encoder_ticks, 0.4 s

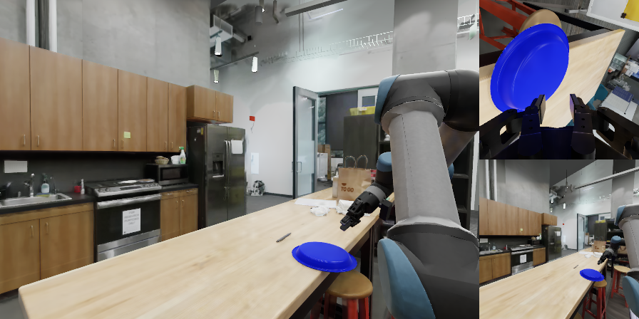R joints -258 -51 80 -71 -56 89, 372 -458 117, 43 72 -55, -15 65 74, 32. Camera 162 468 386, 61 -79 -4, -79 -61 2
-893,1468,2959,1246,1413,3059,32

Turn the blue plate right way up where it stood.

-1010,1549,2953,1491,1529,3121,32
